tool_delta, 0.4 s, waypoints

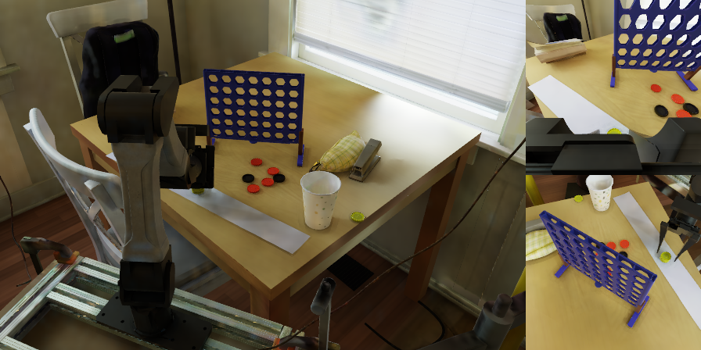R -163 694 932, 6 49 87, 100 0 -6, 55. Camera 726, 0 59 81, 100 0 0

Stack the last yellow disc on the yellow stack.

R582632445478485529498
